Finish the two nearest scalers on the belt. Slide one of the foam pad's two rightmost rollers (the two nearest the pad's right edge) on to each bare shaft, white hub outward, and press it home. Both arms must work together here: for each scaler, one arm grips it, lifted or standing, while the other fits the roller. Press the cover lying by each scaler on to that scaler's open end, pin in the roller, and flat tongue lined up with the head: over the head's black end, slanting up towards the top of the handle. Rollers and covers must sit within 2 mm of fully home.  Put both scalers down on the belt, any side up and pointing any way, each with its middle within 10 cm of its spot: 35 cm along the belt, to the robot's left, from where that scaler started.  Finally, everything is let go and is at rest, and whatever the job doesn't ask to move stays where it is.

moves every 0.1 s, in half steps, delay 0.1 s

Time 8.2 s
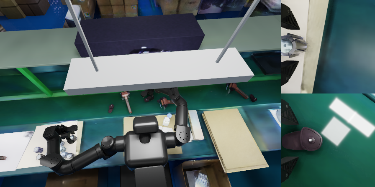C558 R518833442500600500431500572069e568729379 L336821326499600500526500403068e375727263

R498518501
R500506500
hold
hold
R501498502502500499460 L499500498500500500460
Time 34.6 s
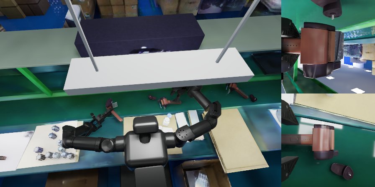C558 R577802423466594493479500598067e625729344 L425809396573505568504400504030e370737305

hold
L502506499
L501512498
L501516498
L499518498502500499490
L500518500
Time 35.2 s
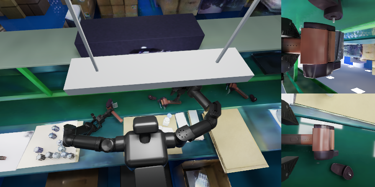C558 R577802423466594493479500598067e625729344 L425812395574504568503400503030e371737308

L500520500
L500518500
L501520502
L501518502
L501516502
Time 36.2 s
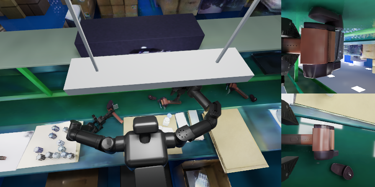C558 R577802423466594493479500598067e625729344 L425819396574503568502400501031e374740317

L499510498
L499510496
L499510496
L499510496
L499510496
L499510496
L499510496
L499510496
L499496496
L497482497
L486456502497500509490
L479432513496502516490
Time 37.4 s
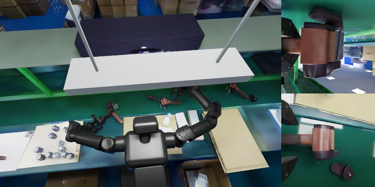C558 R577802423466594493479500598067e625729344 L424818394574510566508401506031e372739311

L454430536498504530490
L436444550498508544490
L420450561498506549490
L420454561498506549490
L423464556496508551490
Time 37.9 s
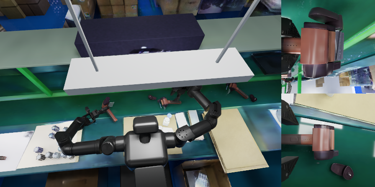C558 R577802423466594493479500598067e625729344 L409811402567546558547413514030e370736296

L422474554494510552490
L425478556494510552490
L425486556493508552490
L425494551493508552490
L427498551491510553490
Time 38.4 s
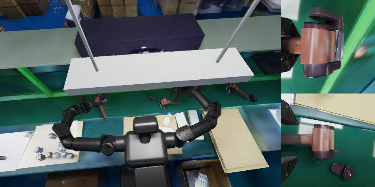C558 R577802423466594493479500598067e625729344 L388811413540579546584449515030e371726309

L427506549490510551490
L428514546490510551490
L436520536490506545490
L449516532492506538490
L463512523495504525490
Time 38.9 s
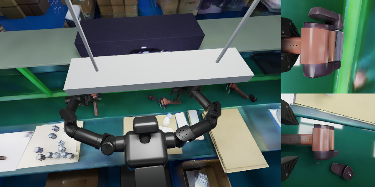C558 R577802423466594493479500598067e625729344 L371815423505593535599490511030e377717325

L478506517498502513490
L488500510500502506490
L496496507
L500494508
L500494508
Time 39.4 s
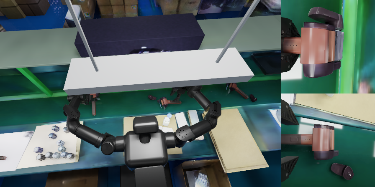C558 R577802423466594493479500598067e625729344 L368817424500594533599497510030e380716330

L500494508
L500492506
L500494506
L501496504
hold
hold
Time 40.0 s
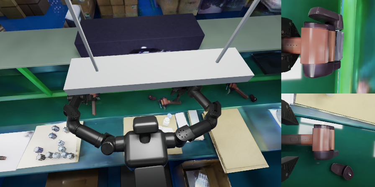C558 R577802423466594493479500598067e625729344 L368816425500594534599497509030e380717331

hold
L501506502
L501514502
L499528498
L499534498
L499530498
L499522498
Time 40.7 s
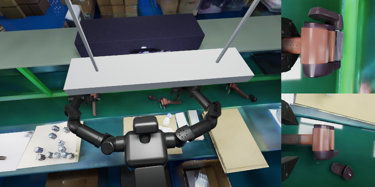C558 R577802423466594493479500598067e625729344 L368822425500594534600497509030e380718331

L500512500502500499538
L500506500502500499538
L501504496498500501533
L502506491498500501515
L501494489498500501505
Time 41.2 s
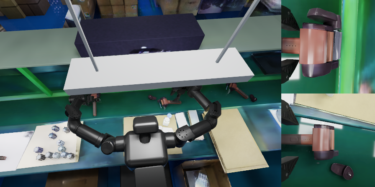C558 R577802423466594493479500598067e625729344 L368823426500593536600497509066e380719330

L501484483
L499454475
L499432467
L497418463504502499500
L495418456508506500500
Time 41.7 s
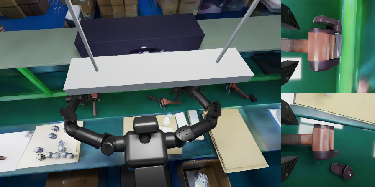C558 R577802423466594493479500598067e625729344 L368809420500593536600497509067e376719319

L480452439523518500500
L471482438533526499500
L492504452523516493500
L507494460518520499500
L490490453514520506500
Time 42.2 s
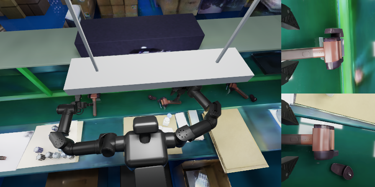C558 R577802423466594493479500598067e625729344 L361803406506585553600499490067e370737292

L479498423516524506500
L484498440512520507500
L483508413505520509500
L477500386503532518500
L467510360496532520500
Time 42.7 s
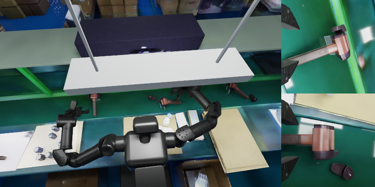C558 R577802423466594493479500598067e625729344 L355802385512580559594510468067e377751271

L472506362492534521500
L474504364487532520500
L474504362485532519500
L474504362481532520500
L471504360479530521500
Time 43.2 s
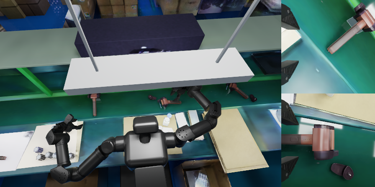C558 R577802423466594493479500598067e625729344 L349802350513588545575521437067e385747250

L476502361478532519500
L476502361476530518500
L478502361472530517500
L479500360472532517500
L479498366473530514500
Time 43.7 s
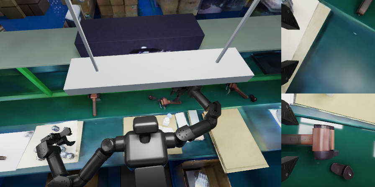C558 R577802423466594493479500598067e625729344 L344802314508597521547515413067e391739240

L481498372473528514500
L484500396476522511500e512444484
L490500415479518508500e509442487
L493500442485512506500
L495500462493506504500
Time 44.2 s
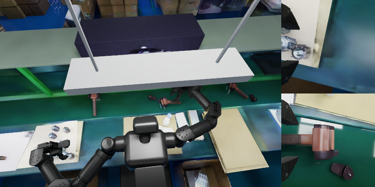C558 R577802423466594493479500598067e625729344 L340801290500600501527501404067e394730236

L499500482
L498502492e500484500
Le499484502
hold
hold
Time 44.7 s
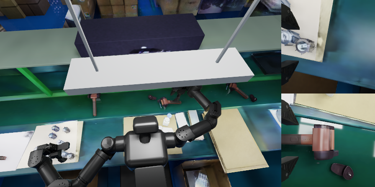C558 R577802423466594493479500598067e625729343 L340801288499600500526500403067e395728236

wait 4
R497508497 L502512499
R493518496 L502524499
R485536492 L504546499
R480550489500502500500 L504562499
R478556488 L504568499
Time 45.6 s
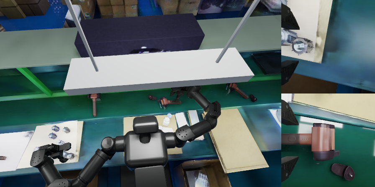C558 R575808423466594494481499598067e625731344 L340810288499600500526501403067e395730236

R478556488 L502566499
R476556490 L502552499
R476556490 L502536499
R483542492 L500518500
R488530495 L500506500
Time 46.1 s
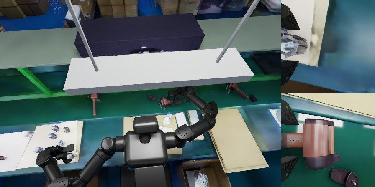C558 R570821421466594494481500598067e623734345 L341821288500600500526500403067e394734237

R494514500
R496506499
hold
hold
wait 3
R500500500500500500460 L500500500499500498460
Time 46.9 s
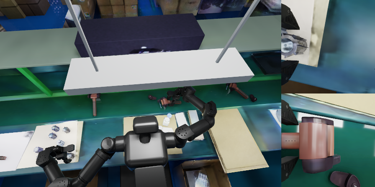C558 R569823421466594494481500598067e623735346 L341822288500600500526500403067e394734237

R500498500500500500460 L500500500499500498460
R500498500500500500460 L502500499498500501460
R500500500500500500460 L502500499498500501460
R500500500500500500470 L502500499500500500460
R500500500500500500470 L502500499500500500460
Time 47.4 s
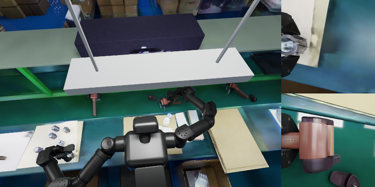C558 R569823421466594494481500598030e623735346 L341822288500600500526500403045e394734237

R500488500500500500470 L499486498
R500476500 L500474500
R496446501 L499444502
R491420505503500503490 L499420502
R454418507510508514490 L506410513504502501490
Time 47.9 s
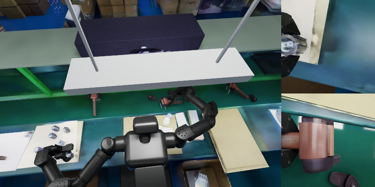C558 R569815420466594493481501598030e624733344 L341812288501600499526499404045e395732236

R423428506513516521490 L518412526508504500490
R393444496514520525490 L549444559516510499490
R379450498515524529490 L574474587523514500490
R371456492512520528490 L591486602529516498490
R372462496512520526490e491522511 L593488604530516497490
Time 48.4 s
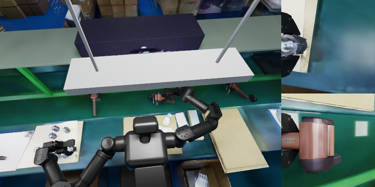C558 R543802421447584513504487599030e625732342 L355799304503599516518515403045e399730233

R368464497509520522490e481532527 L595490603532514495490
R365470496506518521490 L599490602531514493490
R364472499506516519490 L600490600531514493490
R369474501505516515490 L602488599533514492490
R388480502503512512490 L602490597533514490490
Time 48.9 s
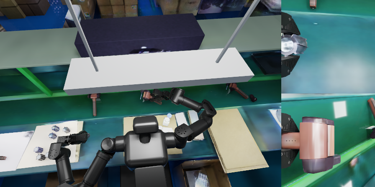C558 R511796422438573530526483595030e618738351 L380797330512590543509542410045e403739231

R406482501501508510490e446540543 L603490595535512490490
R438488504500508506490e460534528 L605490594536510487490
R457488504502506506490 L608488591536510487490
R480490504 L610488589536510487490
R494492502 L612488588537508485490
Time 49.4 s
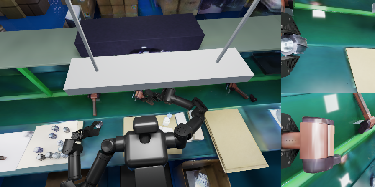C558 R496794422437570534532484593030e609745358 L406794355525570567507568427045e405751233

R499492504 L613488585541506484490
R499492504 L614486583541506484490
R499492504 L618486580542504481490
R499492504 L621484579544504481490
R499494504 L624484574546502480490
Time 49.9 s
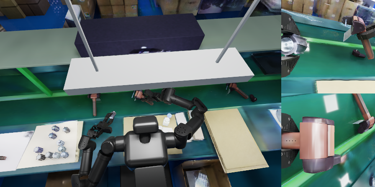C558 R496794422437569534532484593030e609745359 L435791376535535587515590458045e410767239

R499496502 L623484572548498479490
L615488564546496478490
L606488556544496481490e550572550
L584490550533496486490e532558553
L566492547522498489490
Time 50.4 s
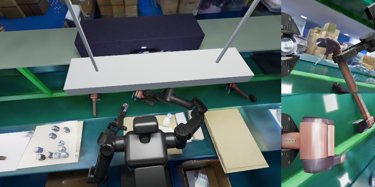C558 R496793423436569534533484593030e609745359 L461788392533493594529596497045e420785250

L544488550515498494490
L531490549507498496490
L518490540e492522544
L512490534e480514537
L507492517
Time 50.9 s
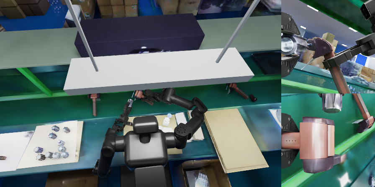C558 R496793423436569534533483593030e609745359 L469786403532485594532595504045e424793260

L502496506
hold
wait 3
L501498510
L504496520502502499490
L504496522
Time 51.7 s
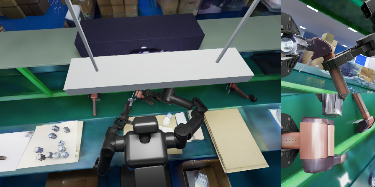C558 R496793423436569534533483593030e609745359 L469786405532485593533594504045e422795264

L504498520
L505498515e489504520
L505498515e487502519
L505496511
L504496507
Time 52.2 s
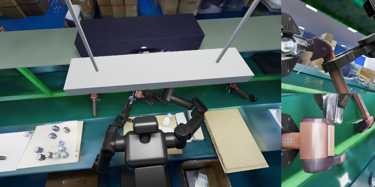C558 R496793423436569534533483593030e609745359 L470785409533484593533594505045e421796268

L502500506
L502500506
L502500508
L502498508
L502498508
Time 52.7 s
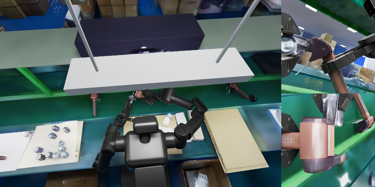C558 R496793423436569534533483593030e609745359 L471785411533484593532594504045e421797270

L505498509
L504500507e492500509
L501500502e491498505
hold
hold
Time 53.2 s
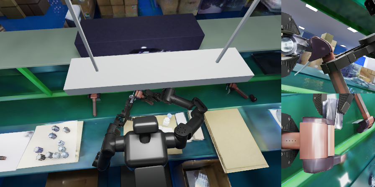C558 R496793423436569534533483593030e609745359 L471785412533484593532594504045e421797272

hold
L503496510
L508494521
L512494534
L514494540
L515492544
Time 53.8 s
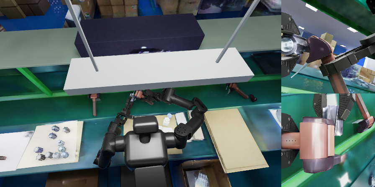C558 R496793423436569534533483593030e609745359 L473784418533484593533594504045e422799277

L515492544
L513492536e495504541
L510494526e489500534
L508496521
L508496521
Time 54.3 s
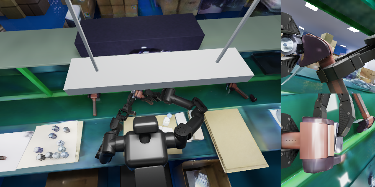C558 R496793423436569535533483593030e609745359 L476782426533484593532594505045e423801286

L507496517
R498502494 L504498513
R495504491 L502500508
R494504487 L499500504e492498507
R494504487 Le491498505
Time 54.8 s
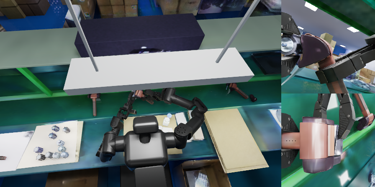C558 R497793425437569536534482592030e609745359 L477782428533484593533594504045e423801289

R492504488
R492504486
R492504486
R492504486
R492504486
R492504486 L499500502500500500514
R492504486 L499500502500500500511
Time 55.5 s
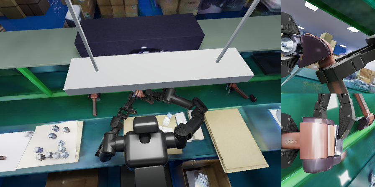C558 R497793425437569536534482592030e609745359 L477782428533484593533594504046e422801289

R492504488 L499498502500500500509
L499502498
R501496504 L497504488
R501496504 L493506477
R501498504 L486508452
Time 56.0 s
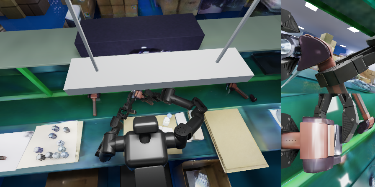C558 R496794422436569534532484593030e609745359 L476782427533484593533594505054e420799286

R501498504 L480512431
R510496512504498499490 L471516417
R518494518508496498490 L466516412
R539490539516496497490 L469516415500498500513e458454421
R553488553524494497490 L471514423500498500513e462452428
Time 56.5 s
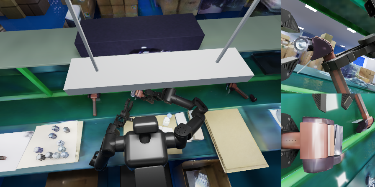C558 R499791427435567537529477593030e612744356 L469785407532483593533594505058e414793269

R578486573536492496490 L482512445498500501509
R592488585542488494490 L487508464
R603502588548490492490 L493500483
R602508584552492491490 L496498495
R595526568550492492490e515526466 L498496499
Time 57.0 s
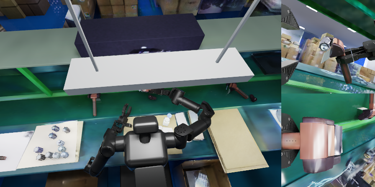C558 R519785448432549555517438576030e620743348 L467788398533485593533594504067e409787260

R589534561552492491490e504536478
R578550546552496491490 L498496501
R569558536552498491490 L498496501
R553574516550496487490
R548584507550498487490
